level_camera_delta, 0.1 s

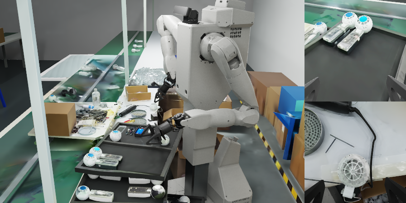R 31 817 2288, -56 82 11, 18 0 98, 82. L -36 744 1472, -88 36 -31, -32 1 95, 89. Camera 907, 0 34 94, 100 0 0

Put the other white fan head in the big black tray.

R491530499498499500501
